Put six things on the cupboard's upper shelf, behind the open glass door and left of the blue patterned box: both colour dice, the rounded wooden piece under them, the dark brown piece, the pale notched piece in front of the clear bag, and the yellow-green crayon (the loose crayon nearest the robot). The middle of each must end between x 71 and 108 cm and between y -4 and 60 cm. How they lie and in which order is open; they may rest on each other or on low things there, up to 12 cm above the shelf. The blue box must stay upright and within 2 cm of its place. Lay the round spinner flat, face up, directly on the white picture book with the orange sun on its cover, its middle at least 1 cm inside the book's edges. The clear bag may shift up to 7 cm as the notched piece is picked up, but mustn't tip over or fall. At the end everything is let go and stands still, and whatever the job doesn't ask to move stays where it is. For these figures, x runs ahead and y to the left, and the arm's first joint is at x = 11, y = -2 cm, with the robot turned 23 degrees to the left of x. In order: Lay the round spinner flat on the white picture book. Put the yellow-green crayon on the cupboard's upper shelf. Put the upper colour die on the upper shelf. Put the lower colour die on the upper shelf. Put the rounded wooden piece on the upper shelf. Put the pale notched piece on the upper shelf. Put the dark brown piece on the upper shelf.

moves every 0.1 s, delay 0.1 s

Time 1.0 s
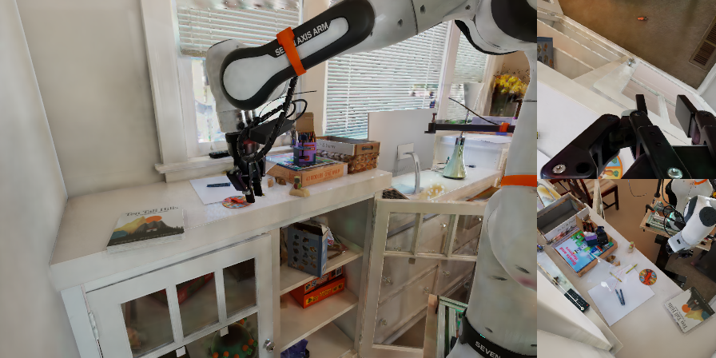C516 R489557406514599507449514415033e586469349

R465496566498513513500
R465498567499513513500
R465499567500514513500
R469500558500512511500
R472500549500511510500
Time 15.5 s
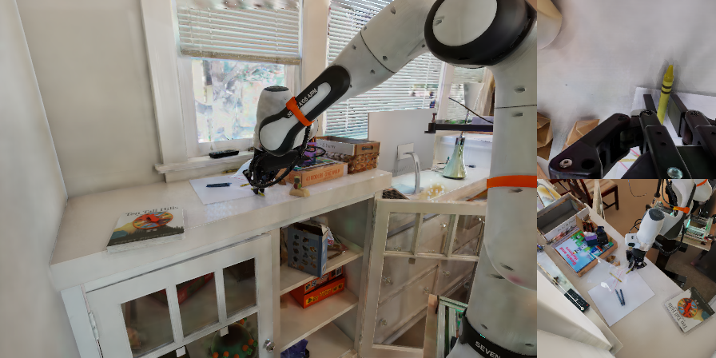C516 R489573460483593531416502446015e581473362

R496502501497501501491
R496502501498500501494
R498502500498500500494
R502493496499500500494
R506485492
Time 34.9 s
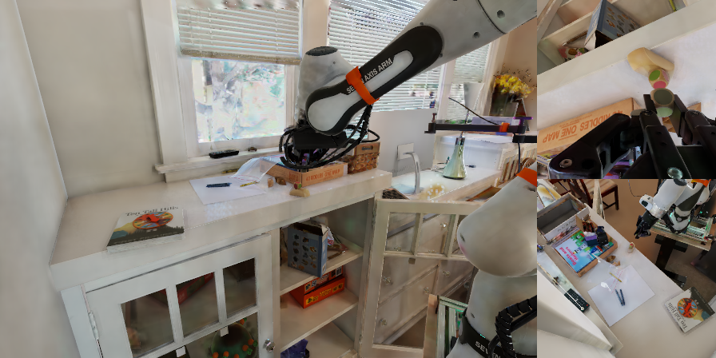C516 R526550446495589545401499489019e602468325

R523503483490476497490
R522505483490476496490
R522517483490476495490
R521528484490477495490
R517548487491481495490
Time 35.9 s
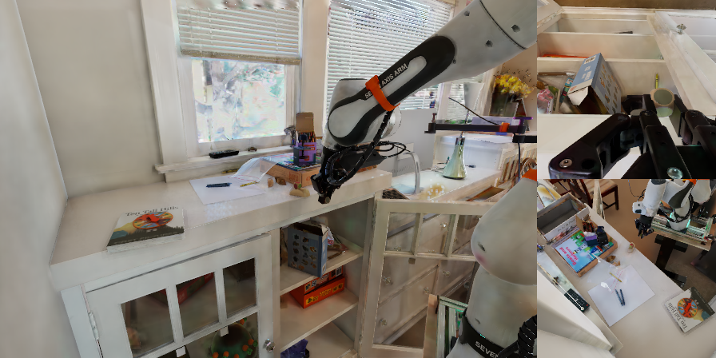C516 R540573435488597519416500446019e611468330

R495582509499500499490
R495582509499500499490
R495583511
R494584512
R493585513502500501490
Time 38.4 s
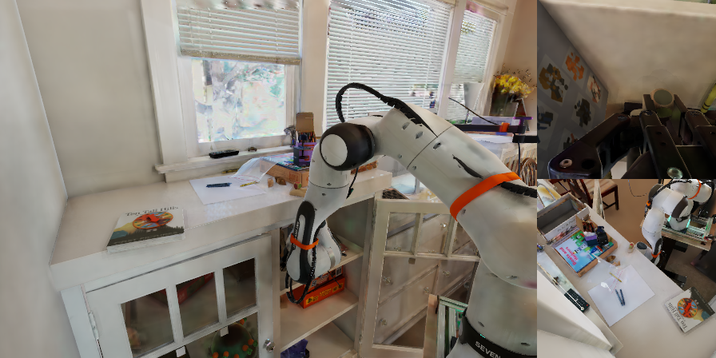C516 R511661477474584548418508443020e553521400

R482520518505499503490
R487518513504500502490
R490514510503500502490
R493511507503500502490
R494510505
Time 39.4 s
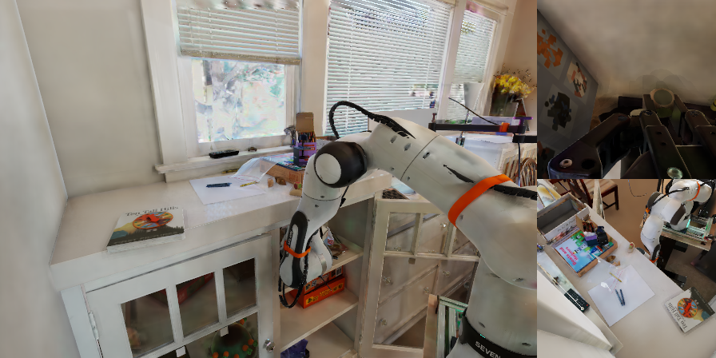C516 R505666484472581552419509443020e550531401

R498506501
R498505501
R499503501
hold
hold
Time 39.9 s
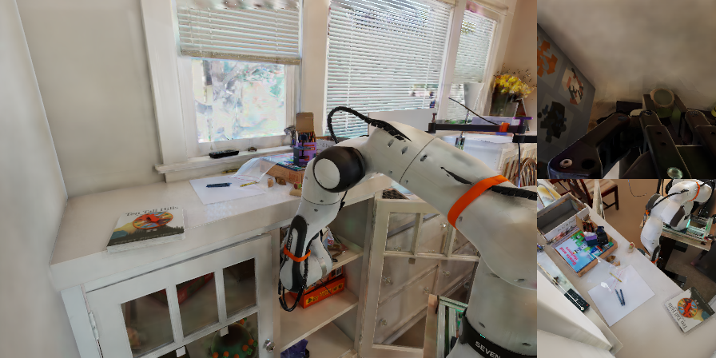C516 R504668484471579554419509443020e549534401

R500498500
hold
R501499499
R501499498
R501499498
R501499498
R501499498
R501499498499500500514
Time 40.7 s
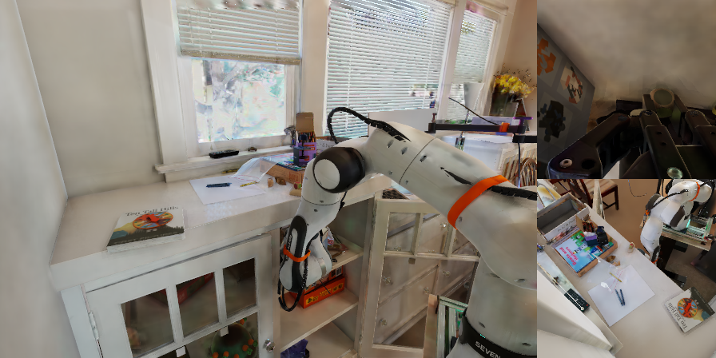C516 R504668485471579554418509443020e549534401

R501498498499500500512
R501498498499500500512
R501498498499500500505
R505493493
R510488488498499500500
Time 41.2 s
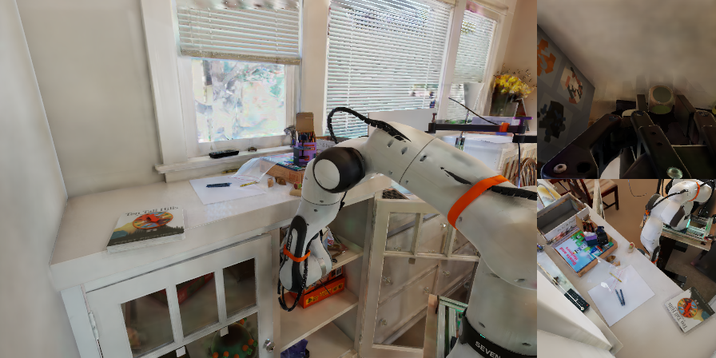C516 R504668485471579554418509443032e550533401

R519485478495499499500
R527485469493499498500
R533486461490499497500
R537487455489499496500
R538488451488499496500
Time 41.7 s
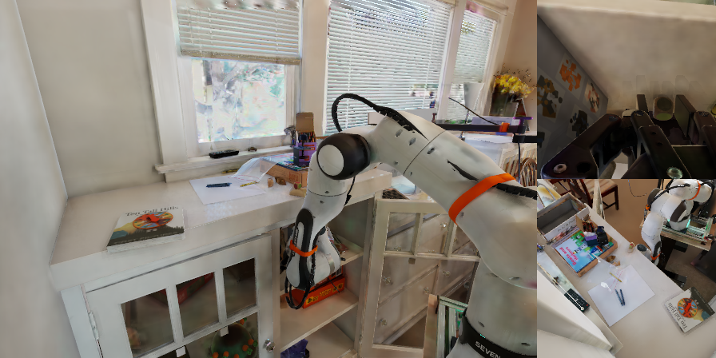C516 R510665479474582551418508444032e552527401

R538489448487499496500
R538490443487500496500
R539491440487500496500
R538486437486501496500
R536480436486501496500
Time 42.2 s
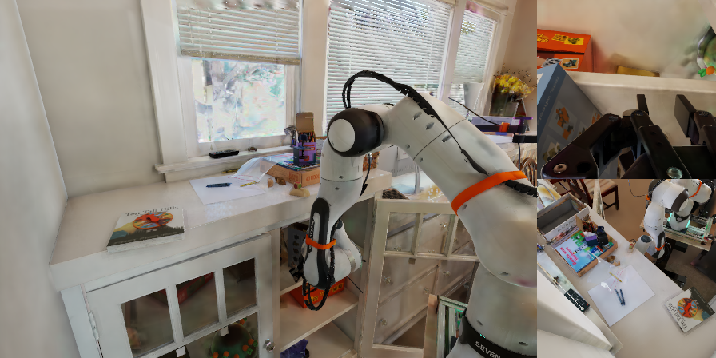C516 R525663462479589541417506444032e557514400

R530461444486501496500
R525444452486500496500
R516427466487500496500
R512416475489499496500
R508410481490499496500
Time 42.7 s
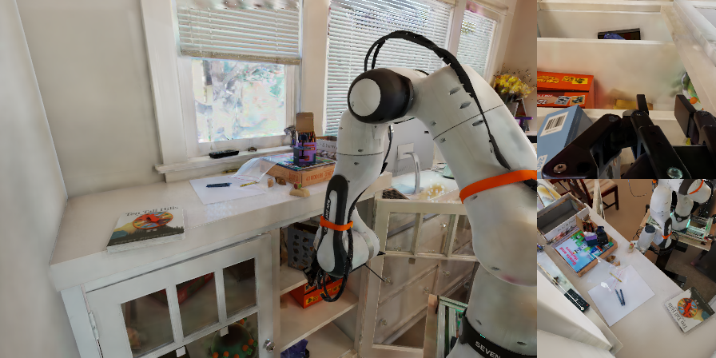C516 R537650443485595526416502446032e567494390

R508409483492498497500
R508410486493498497500
R508411488495498497500
R508412491497498498500
R507413493
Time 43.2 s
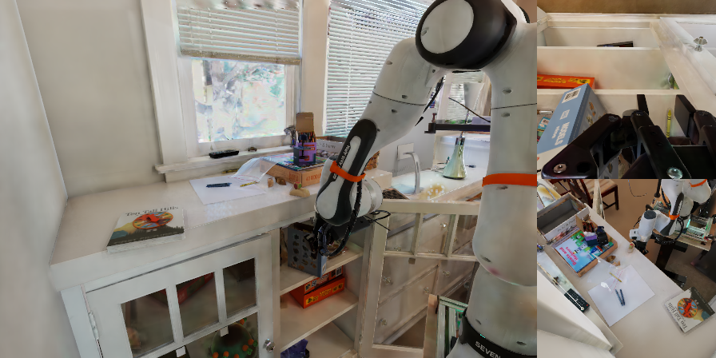C516 R538623439488598517415499447032e584473367

R507414496
R507414498502498499500
R507414500503499500500
R506414503504499500500
R504413505505499500500
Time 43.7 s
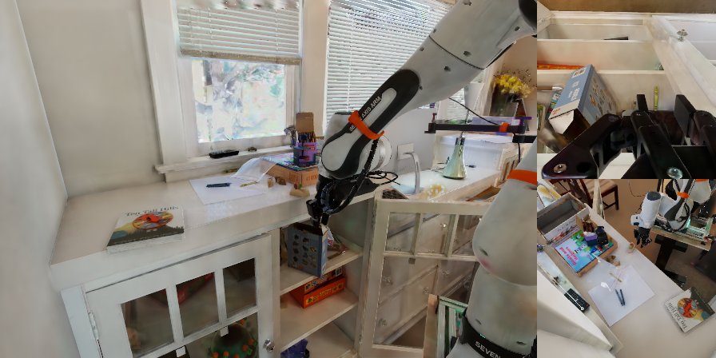C516 R538593436487598516416498446032e602467343

R503413508506498500500
R497417514509497502506
R491421519512495504506
R484438525516492507505
R478454529518490509500
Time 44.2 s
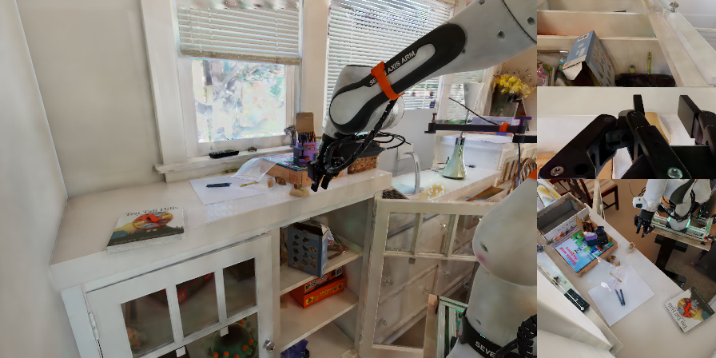C516 R536561439479594526417497444038e614469327

R472473533519488511500
R468487534519487513500
R471496531516489512500
R474500528514490510500
R482500522510493506500
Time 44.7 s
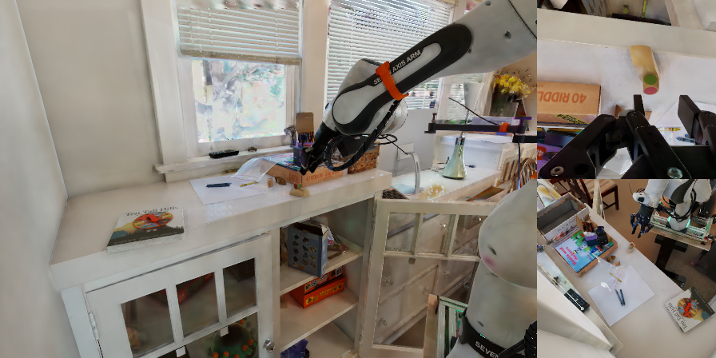C516 R527552447462583542425498434038e617469328

R488498516506496503500
R493496513504497501500
R494494511503498501500
R495494510503498501500
R495494510503498501500
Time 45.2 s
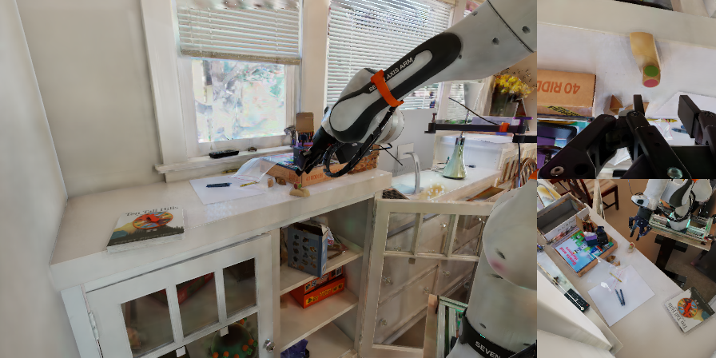C516 R525554450458579544427499432038e616468332

R495495509
R496497507
R497498506
R498499504
R499499502
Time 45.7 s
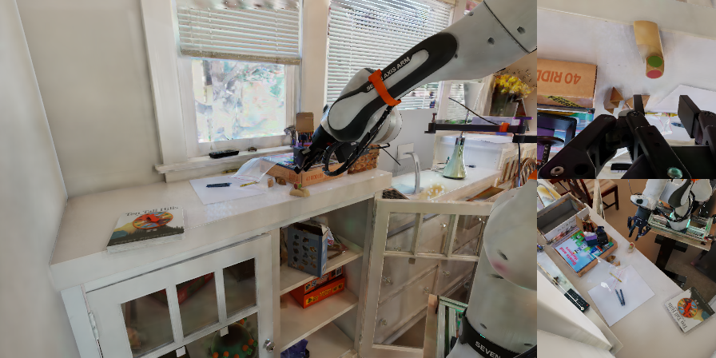C516 R524552452456578545428500430038e616468334

hold
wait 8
R499506500499500499500
R497512501498501498500
R495520503497501497500
R493526506496501496500
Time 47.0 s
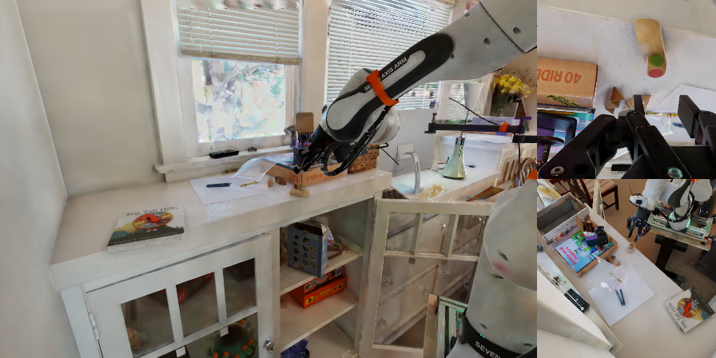C516 R523553453457578545428500430038e615468335

R491528507495501495500
R490527509495501496500
R490523509496501496500
R491520509496501497500
R493515508497501498500
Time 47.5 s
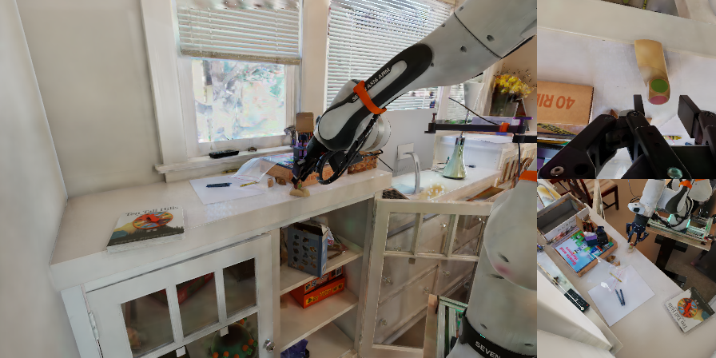C516 R522562454461582541428500430038e609467341

R494512507498501498500
R496508505
R497504504
R498502503499501500463
R498500502499501500463
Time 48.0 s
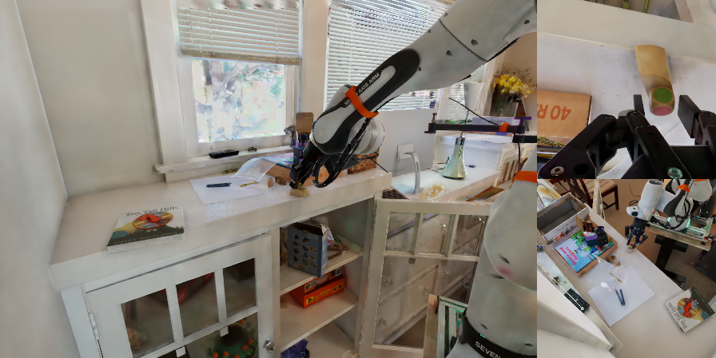C516 R521566455462584540428500431036e606467344

R499500501499501500466
R499501500499501500476
R500501500499501500481
R501501499499501500481
R501494499499501500481
R501487498
R503480497
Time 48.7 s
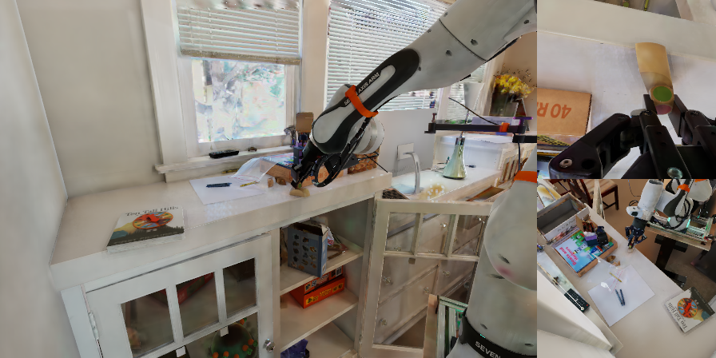C516 R521565455462584540428500431019e606467344

R504476495
R505481494
R506488495
R506495495499501497490
R506499496499501497490
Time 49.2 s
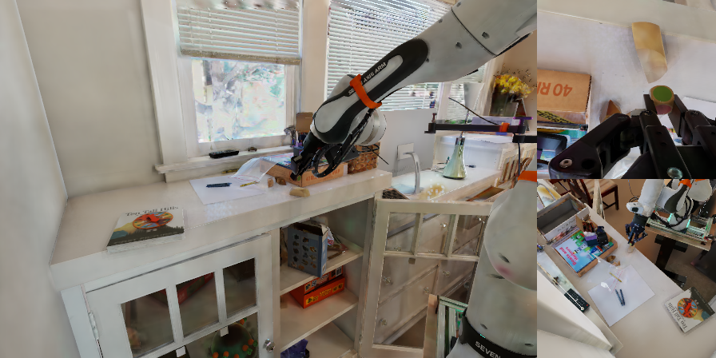C516 R520559455460582540428499430019e609467341

R506501497499501497490
R507501497499501497490
R506500498
R504499498
R502499499
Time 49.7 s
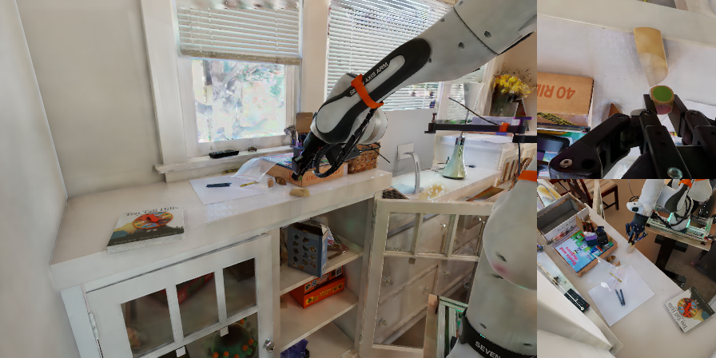C516 R521559455462583540428500431019e609467340

hold
hold
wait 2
R508495491499501499490
R516489483497502498490
R527489474493505494490
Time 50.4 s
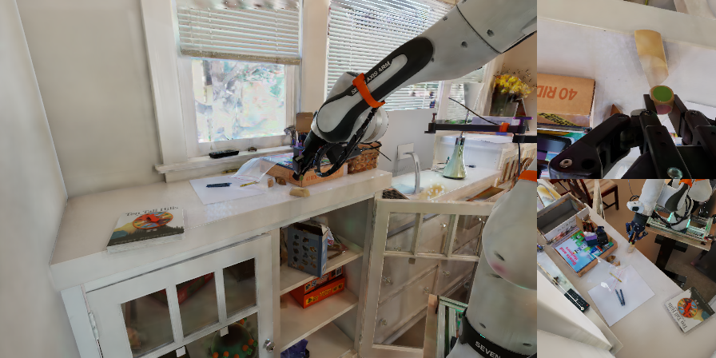C516 R522558454463584539427500431019e610467338

R534490467490508491490
R537504465487511489490
R536517465485512488490
R530540471486510489490
R523558477487509491490
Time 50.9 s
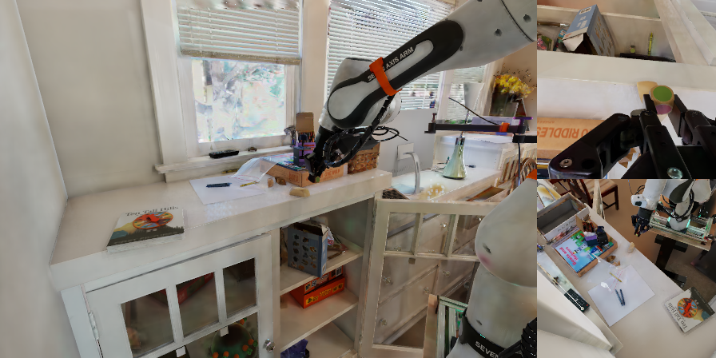C516 R534559442479594528420500440019e613468330

R514573486490506493490
R507581493493503495490
R499583500496501497490
R495584505
R494585506499500500490
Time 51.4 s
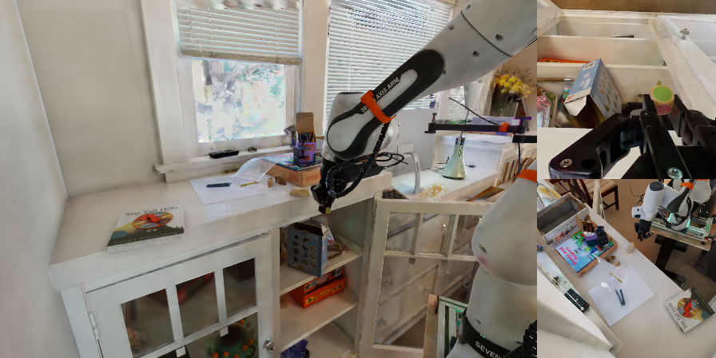C516 R541584436489598517417501445019e607467337

R493585507499500500490
R493585509
R492585511501500501490
R491585513503501503490
R491586513505501504490
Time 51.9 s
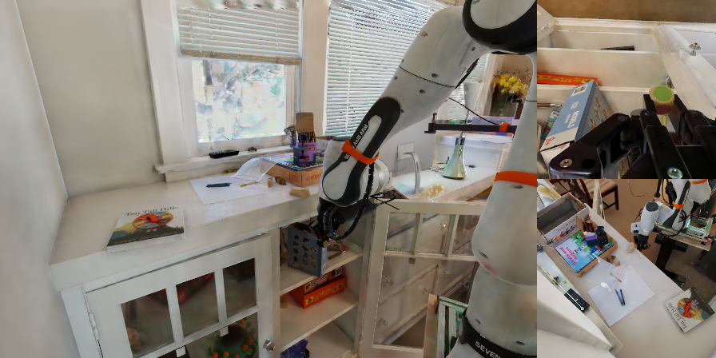C516 R541613436490598516417501445019e592470358

R490587515506501505490
R490587516507501505490
R487587522508501506490
R486587526509502506490
R480576536510502506490
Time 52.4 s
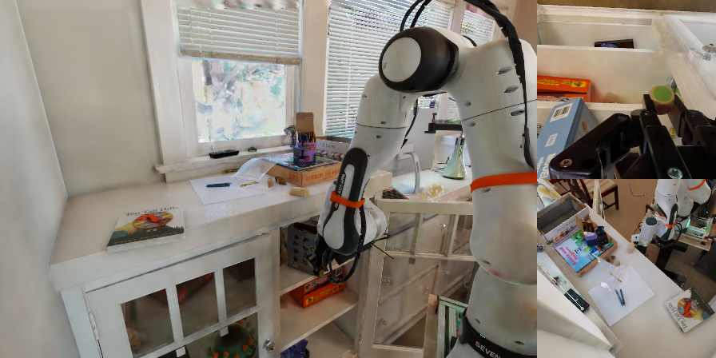C516 R538638438486597521417500444019e576482381

R475566545510502507490
R469546554511502507490
R466531560511502507490
R466519560511501506490
R466513557510501506490
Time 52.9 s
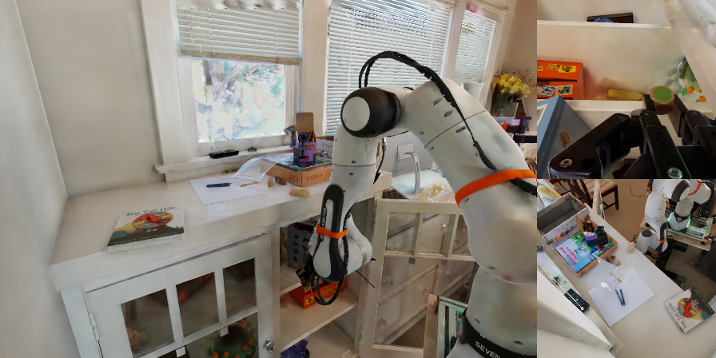C516 R529659452478593530417499444019e564506399

R467511551510501506490
R469511546510501505490
R470513542510501505490
R471514541510502505490
R472516536510502504490
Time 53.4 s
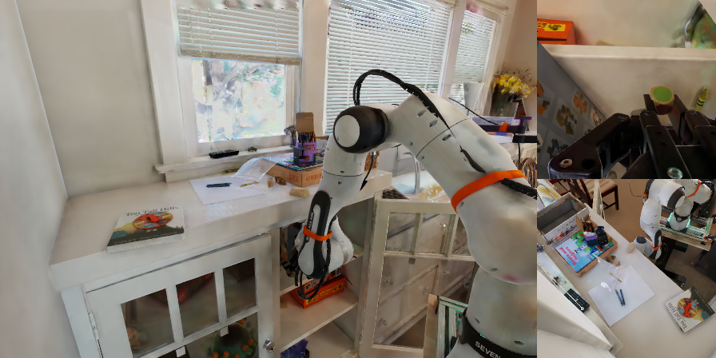C516 R516661468472588538417498444019e562515403

R474519532509502504490
R480519524508501503490
R486518518507501502490
R492516514506501501490
R494513511506501501490
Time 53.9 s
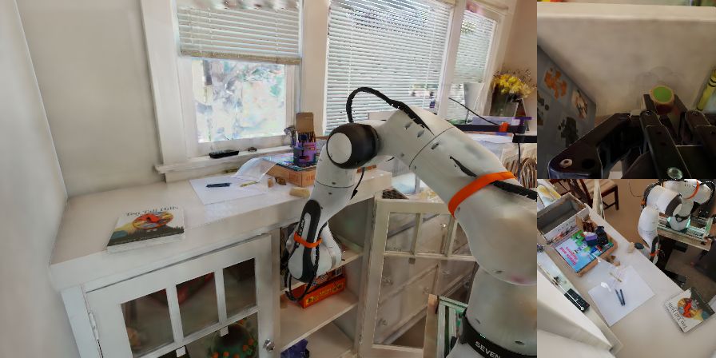C516 R508665477469585543417498444019e559524405

R496509509505501500490
R498507507505501500490
R500506506505501500490
R501505505505501500490
R502505504505501500490
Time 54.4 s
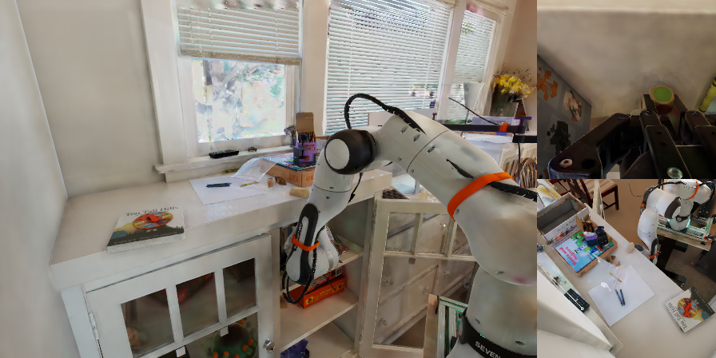C516 R506667478468584544417498444019e558527406

R502504504504501500490
R503505503504501499490
R502503503503500499490
R502501502
hold
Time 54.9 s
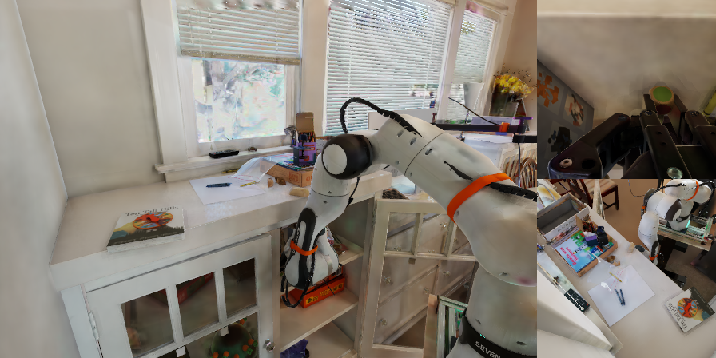C516 R507668479469582547416499446019e556529405

R502499502
R501499501
hold
hold
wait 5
R500499499499500500514
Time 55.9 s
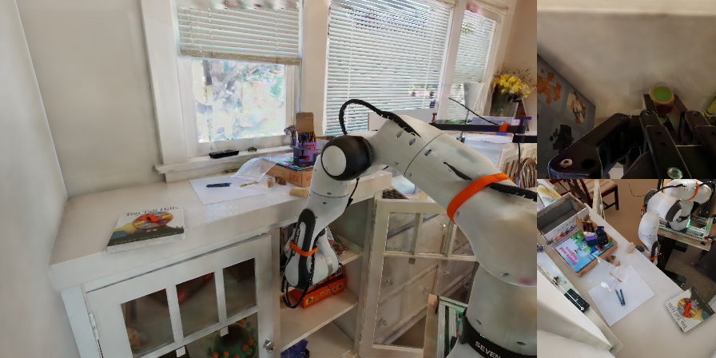C516 R507668479469582548416500445019e556530405

R500499499499500500512
R500499499499500500512
R500499499499500500511
R503491494498500501500
R506484490497500502500
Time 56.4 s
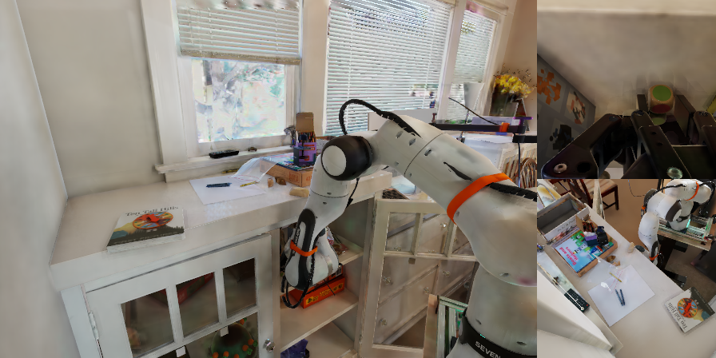C516 R507668479469582548416500445031e556530405

R517481481495500500500
R526480473493499498500
R536483463492498496500
R542487456490497494500
R546489449490497493500
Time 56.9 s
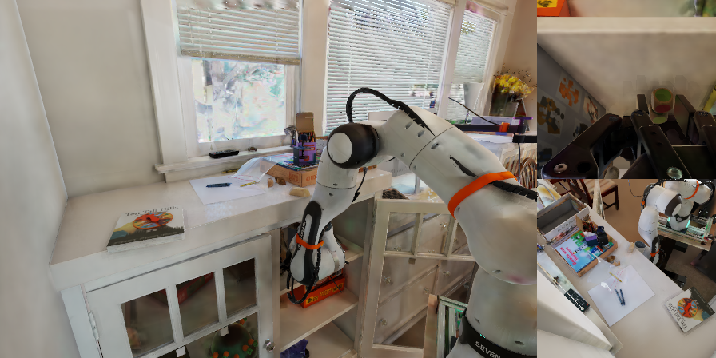C516 R513664474470584544416498446031e560523405

R546490444489497492500
R544488438490498492500
R543485434490498492500
R540471436490499492500
R537458440489499491500
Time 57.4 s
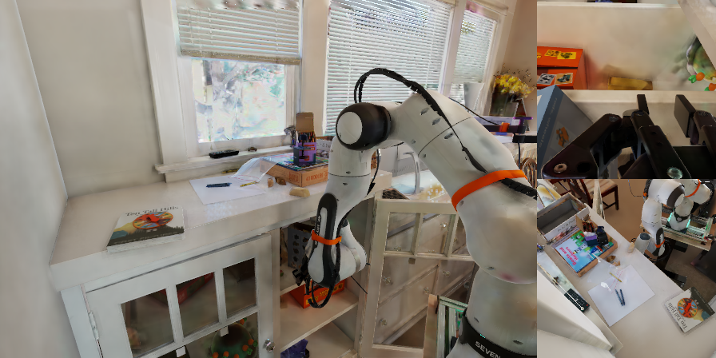C516 R528663455477591534416499446031e564510402

R529437453490499491500
R523421465490500492500
R518410475491500493500
R516406479492501494500
R515405481494501495500
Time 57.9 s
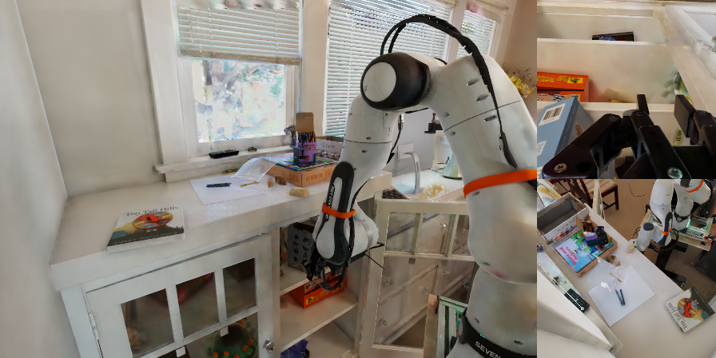C516 R535644443485596522417499444031e573489387

R514407482495501496500
R512409484496501497500
R511411486497501498500
R509412488499501499500
R507413490501501500500
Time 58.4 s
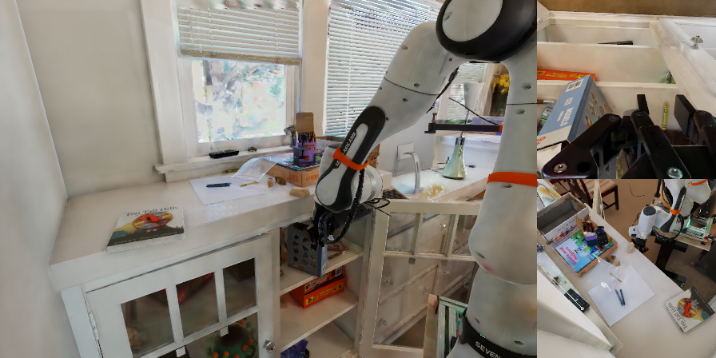C516 R538612440489598516417500444031e590470360

R506414492502501501500
R506415493503501502500
R503415497504500503500
R501415500505499503500
R496421506507494505511
